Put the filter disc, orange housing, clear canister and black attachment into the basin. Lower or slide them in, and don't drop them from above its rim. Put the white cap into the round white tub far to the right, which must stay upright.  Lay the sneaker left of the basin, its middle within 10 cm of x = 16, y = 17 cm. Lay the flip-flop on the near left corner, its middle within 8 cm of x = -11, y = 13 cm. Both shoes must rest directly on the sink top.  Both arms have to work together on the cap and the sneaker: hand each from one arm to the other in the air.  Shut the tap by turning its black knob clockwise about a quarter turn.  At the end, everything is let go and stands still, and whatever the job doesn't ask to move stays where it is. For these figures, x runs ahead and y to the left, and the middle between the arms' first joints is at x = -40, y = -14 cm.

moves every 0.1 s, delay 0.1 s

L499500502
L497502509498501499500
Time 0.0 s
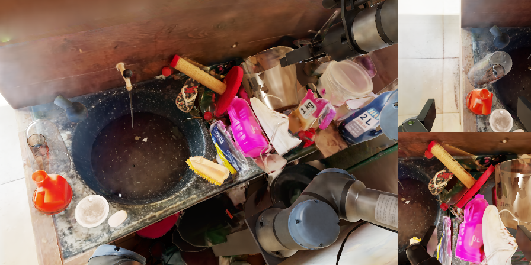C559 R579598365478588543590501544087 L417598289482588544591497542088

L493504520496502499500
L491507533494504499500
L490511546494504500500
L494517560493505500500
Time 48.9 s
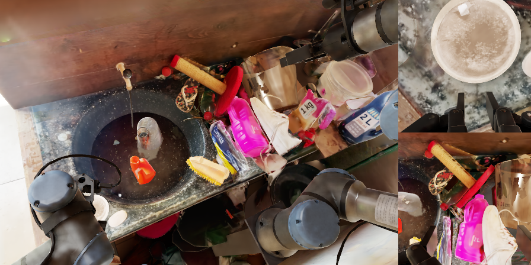C559 R579598365478588543590501544087 L457696269500599487600500497026

L500505507500501500500
L500503511500502500500
L497500515500507500500
L496500515501511500500
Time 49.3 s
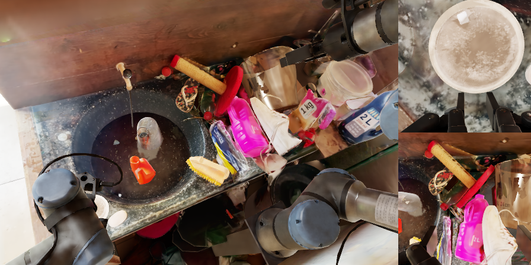C559 R579598365478588543590501544087 L457697272499599487600500494026

L494499515501514500500
L495500515500514500500
L495499516500514500500
L496500516500514500500
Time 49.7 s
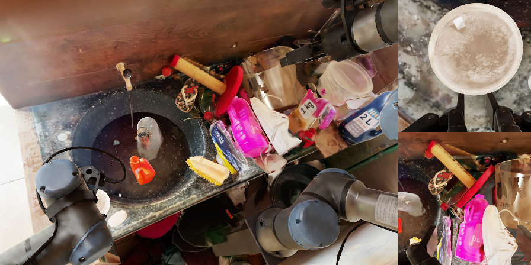C559 R579598365478588543590501544087 L455697277497599488597500477026

L497499517500514500500
L498500517500515500500
L499500516500513500500
L499500515500511500500
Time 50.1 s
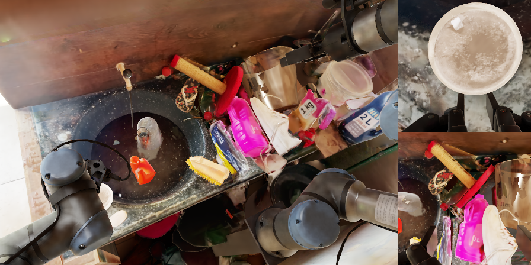C559 R579598365478588543590501544087 L454697283496599489592500460026

L500500510500506500500
L502500509500504500500
L503500509
L504500511500502500500
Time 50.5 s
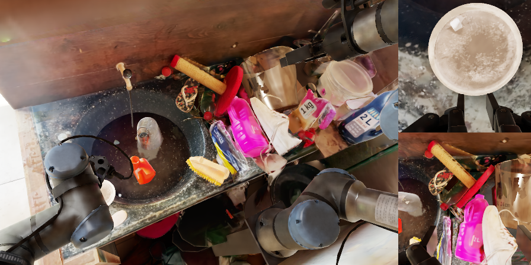C559 R579598365478588543590501544087 L454697286495599489589500455026

L504499509
L504500508
L504500508
L503500507
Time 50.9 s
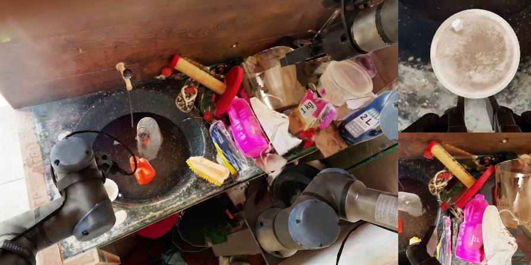C559 R579598365478588543590501544087 L456697289495599489589499454026

L502499505
L503496506
L504493507
L503488506500500500524
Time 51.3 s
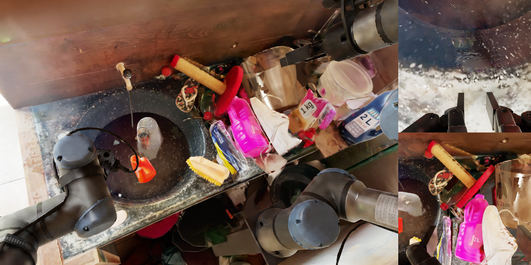C559 R579598365478588543590501544087 L457696291495599489589499454026

L501486503501500500524
L500490501501500500523
L500495501501501500510
hold
